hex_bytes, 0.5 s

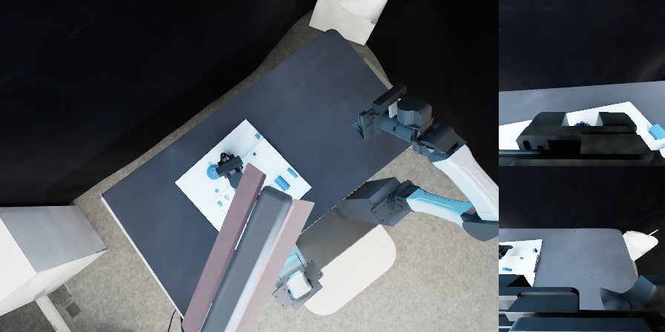R 371 843 266, -44 67 59, 80 0 60, 74. L -101 1037 177, -49 27 83, 86 -1 51, 12. Camera 1075, 0 99 13, 100 0 0

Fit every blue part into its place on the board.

8008008008008008000007EC7F580C8037F77FEFFF
